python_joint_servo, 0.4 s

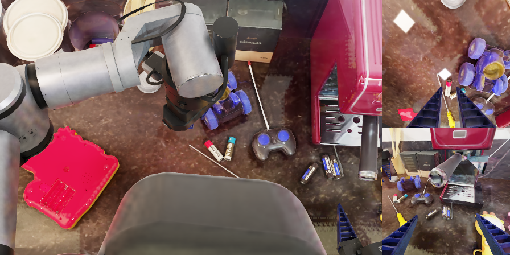R joints 66 -45 -12 -137 6 -17 -46, 238 -314 124, 92 27 -28, 28 -96 -1, 103. L joints -85 31 -64 -83 80 90 -29, 386 2 83, 4 -1 -100, 75 -66 3, 26. Camera 61 -13 931, 34 2 -94, 7 -100 0
right.servo_j([1.144, -0.792, -0.217, -2.393, 0.100, -0.289, -0.798])
right.gripper.move(0.103)
left.servo_j([-1.491, 0.547, -1.119, -1.450, 1.400, 1.574, -0.512])
left.gripper.move(0.026)

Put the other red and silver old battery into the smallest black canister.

left.servo_j([-1.497, 0.485, -1.135, -1.428, 1.403, 1.574, -0.482])
